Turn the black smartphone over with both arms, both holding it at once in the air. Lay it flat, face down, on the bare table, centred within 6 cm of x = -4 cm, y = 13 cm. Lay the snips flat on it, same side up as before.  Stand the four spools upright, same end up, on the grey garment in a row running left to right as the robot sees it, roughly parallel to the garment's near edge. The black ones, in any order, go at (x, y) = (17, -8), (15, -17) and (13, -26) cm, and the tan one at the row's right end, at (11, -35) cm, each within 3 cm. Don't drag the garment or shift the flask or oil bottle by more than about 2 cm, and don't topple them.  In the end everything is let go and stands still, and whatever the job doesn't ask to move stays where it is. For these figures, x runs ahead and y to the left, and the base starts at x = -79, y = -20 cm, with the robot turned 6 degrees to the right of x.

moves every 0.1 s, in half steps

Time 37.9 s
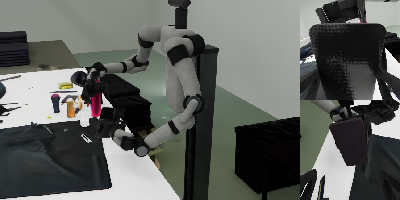C520 R444646637544543421412501452089e488621740 L454658616457485589586523545078e550627582

R530528430497474501500 L528474489541480498490
R530532436497474501500 L528474489542480496490
R520536456498480499500e474500454 L529476489540480495490
R521532467498482499500e477494464 L529476489540480495490
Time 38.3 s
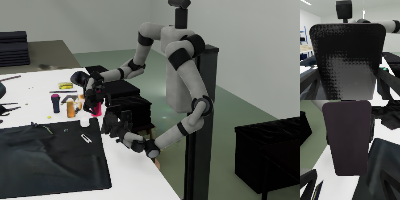C520 R449654627556542429421501439089e483624730 L459653614445463575579505561078e559629584

R505516485499490502500 L518484492524488498490
R501500492 L505492498508496501490
R504494495 L498490495
R505496498 L496488492
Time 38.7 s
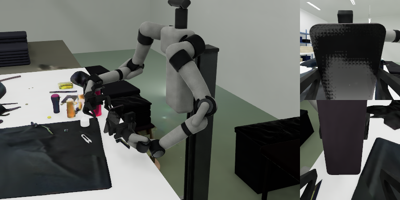C520 R449656626557543430422501437089e482623728 L462654614442458570577499563078e562630586

R505496498 L496488494
R505498498 L496488494
R504498499 L495490496
R503496499 L497492497
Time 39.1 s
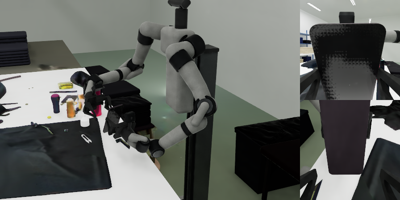C520 R450656626558543430423500437089e482623728 L461653614442458570577500564078e562630585

L500496500
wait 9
R514504486
R529514472
R539520459
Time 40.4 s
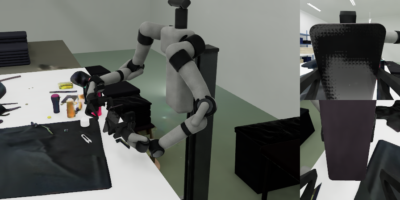C520 R454658622558543431424499435089e483624727 L461653614442458570577500564078e562630585

R539526457
R530524464
R521518471
R505512487
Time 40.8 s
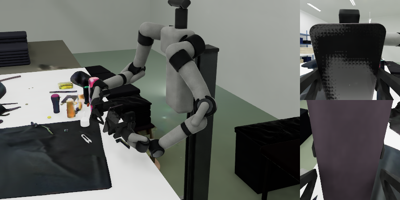C520 R460661615559542431424498435089e484627723 L461653614442458570577500564078e562630585

R501508496
R497506501
R497506501
R497506501
R497506501
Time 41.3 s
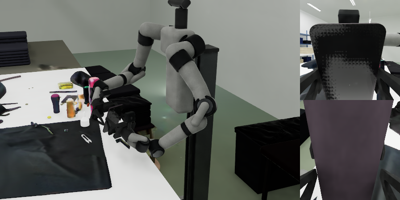C520 R460661615558542431424499435089e484627723 L461653614442458570577500564078e562630585

R497504501
hold
hold
hold
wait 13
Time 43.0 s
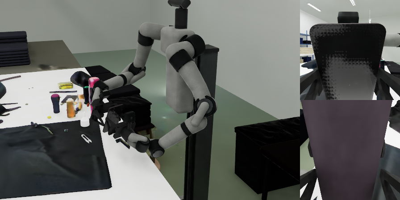C520 R460662615558543430423500436089e484628723 L461653614442458570577500564078e562630585

R500498500499500502475
R500498500499500502475
R498496499499500502486
R500496500499500502486
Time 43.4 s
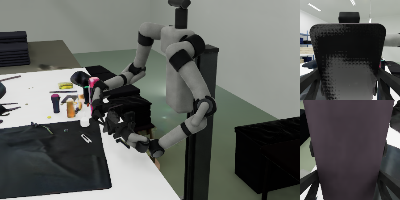C520 R460662615558543431423500436078e485628723 L461652613442458570577500564078e562630585

R500496500499500502486
R497498501
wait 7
L500498500501500498514
L500496500501500498512
L500496500500500500511
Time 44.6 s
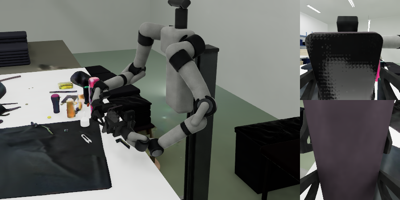C520 R459663615556544430423498437078e485628723 L461651614443457570577501564088e562630585

R506494500 L499508496
R506494500 L500506494
R504496501 L499500497
R502496501
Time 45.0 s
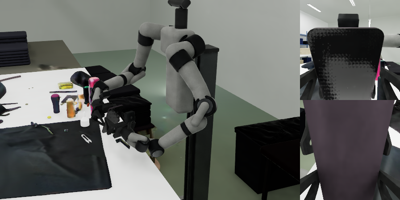C520 R459662615557543430423499436078e485628723 L461652614442457570577500564089e562630585

R502496501
R500496500
hold
R488488517 L515508482
R474480531504500501490 L529520466
R479502516515500516490 L537516439492496493500
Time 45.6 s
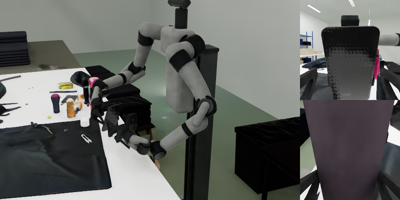C520 R457662618557546432423500436078e484626724 L464654609442458570577500564089e563628584

R498522489526500527490 L539508427487496484500
R526538463531498531490 L520492403478494479500
R534540453531498531490 L501488386473492475500
R529534444529498532490 L488486381470494472500
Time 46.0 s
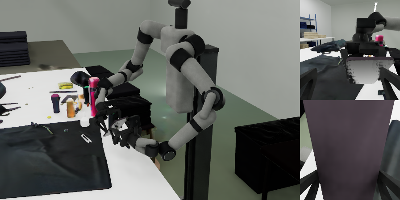C520 R463672614547570447424501435078e480623720 L467655591434478572574498567089e567616574

R527530442527498531490 L479486382470494472500
R527532442529498532490 L476488383472492473500
R527536444529498532490 L478490379472490473500
R527532442527498531490 L478490379470492472500
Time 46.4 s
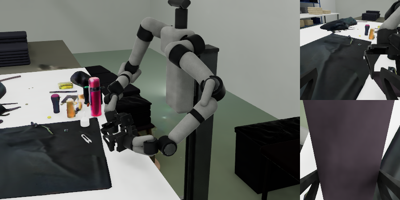C520 R470682605532588466425501434078e477622706 L463654568429505570570497571089e564603566

R526530439527498531490 L476488379470492472500
R526532441527498531490 L474484382472492473500
R527532442527496531490 L476484385472494473500
R523530449524496528490 L478484396474496478500e463492495
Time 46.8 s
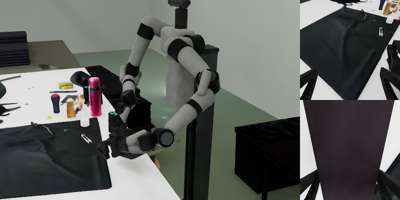C520 R476693596513598487426501432078e479620686 L460653543430534562566498575089e558597562

R521526454521498525490 L475482410477496481500e458500500
R512530466518500521490 L484492456489498490500
R514536473515498516490 L491496490
R508538484507498509490 L497500508
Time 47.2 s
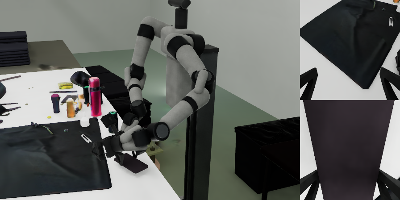C520 R478702593501600501427502432078e485618671 L457651534431543558565501576089e553597562

R503534486 L498500506
R500516487
R498498489
R500500500500500500490 L500500500 B500500500
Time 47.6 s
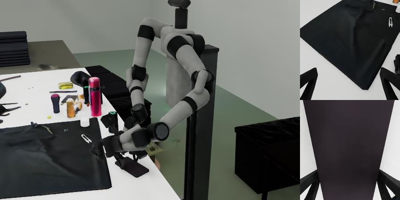C520 R479705592501600501427502432078e487619669 L457651535431543558565501576089e553597562

R500500500 B500500500
hold
L498496499
L498496499
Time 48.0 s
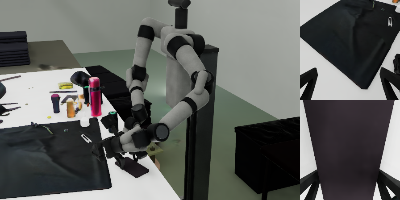C520 R479705592501600501427502432078e487619669 L457652535431543558565500576089e553597562

R499498497499500502514 L498496499
R499498497500500500512
R500500500500500500511
R500500500
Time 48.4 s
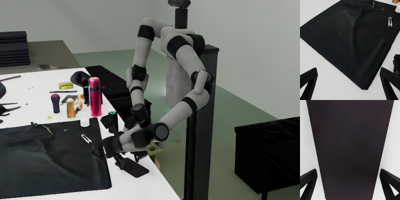C520 R479705592501600501427502432089e488619669 L457652535431543559565500576089e553597562

R500500500
R501500503
hold
R499472502500500500467
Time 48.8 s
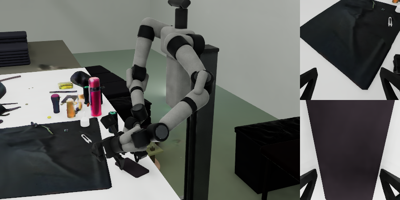C520 R480704592502600501427502432083e487618670 L457652535431543559565500576089e553597562

R499446502500500500467
R474432525500504500480
R448436551501506503500
R418464587502508505500
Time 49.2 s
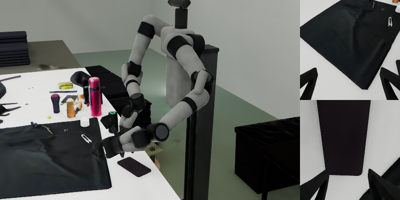C520 R476692596503600499427501432055e479615678 L457652535431543558565500576089e553597562

R406482602503510503500
R399492608503512503500
R403492603503510503500
R409492599501508503500
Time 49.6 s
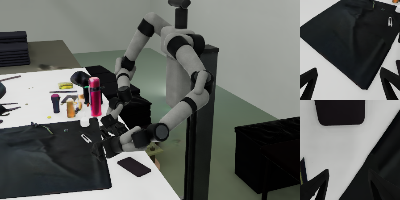C520 R458690615502600500422502437055e471612695 L457652535431543558565500576089e553597562

R407492598501508503500
R405492600501510504500
R407492598501510504500
R410490597501508503500
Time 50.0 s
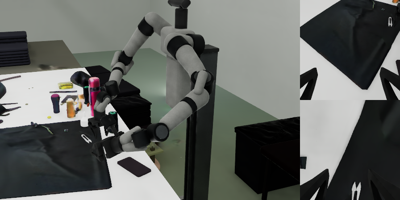C520 R441688634502600500419501442055e468607711 L457652535431543558565500576089e553597562

R409490599501508503500
R408492596499508504500
R412498598499508502500
R428516580501508503500
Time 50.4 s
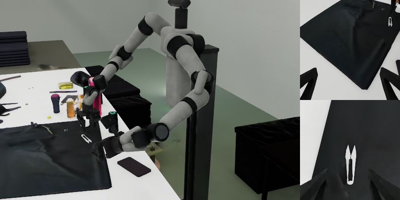C520 R424687651500600499416500446055e467603722 L457652535431543558565500576089e553597562

R443534569501508503500
R477528534
R496510511e499494497
R497496497e495490496
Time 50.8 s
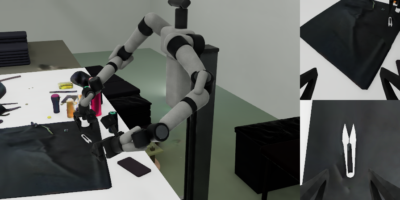C520 R419692658500600499414500448055e468603723 L457652535431543558565500576089e553597562

R494494500
R497498501
hold
hold
R500504500
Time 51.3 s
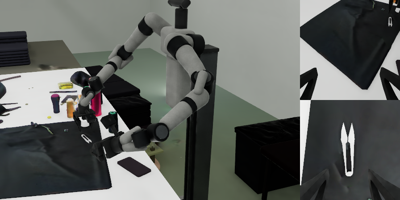C520 R419692658500600499414499448055e468603723 L457652535431543558565500576089e553597562

R500510500
R503510497
R506512494501498498500
R504514495
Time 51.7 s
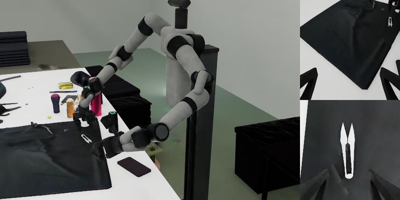C520 R419694658500600500414500448055e468604722 L457652535431543558565500576089e553597562

R504512495
R505512493500496500500
R502512494
R504512495
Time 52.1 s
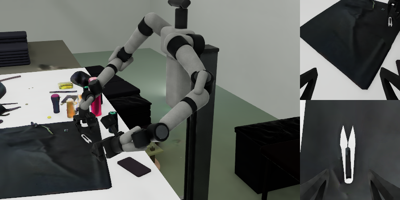C520 R419696658500600500415500447055e468605721 L457652535431543558565500576089e553597562

R504512495
R502512494
R502510494
R501510496
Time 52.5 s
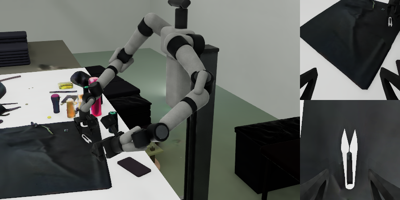C520 R420699657501600500416501446055e468606720 L457652535431543558565500576089e553597562

R501512496
R501510496
R499510496
R497508497
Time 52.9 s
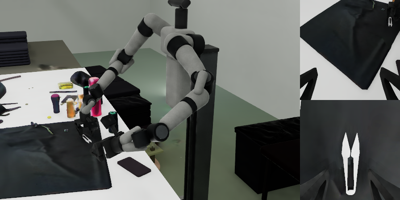C520 R420702657501600501416501446055e469608719 L457652535431543558565500576089e553597562

R497508497
R497504497
R497502497
R495500496
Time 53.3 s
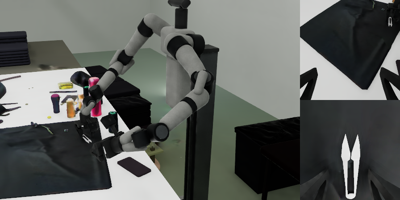C520 R420703657501600501416501446055e469608718 L457652535431543558565500576089e553597562

R497502497
R497502497
R497502497
R497500497
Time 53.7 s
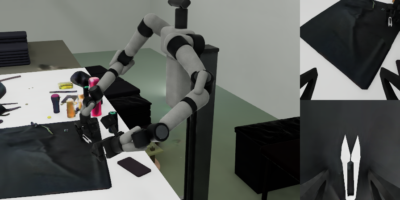C520 R420704657501600500416501446055e469609718 L457652535431543558565500576089e553597562

R500500500
hold
hold
hold
R500498500
R500496500
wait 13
R500498500500500500460
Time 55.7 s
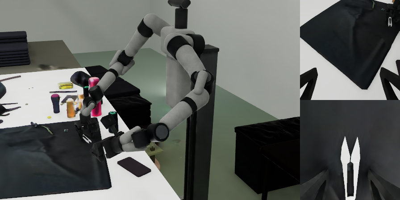C520 R420704657500600500416500446048e469609718 L457652535431543558565500576089e553597562

R500498500500500500460
R499498502500500500466
R499498502500500500487
R500498500500500500488
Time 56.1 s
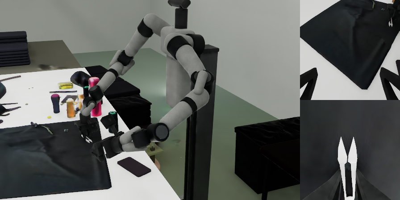C520 R420704657500600500416500446019e469609718 L457652535431543558565500576089e553597562

R500498500500498500488
R501498498501498498488
hold
R501496498
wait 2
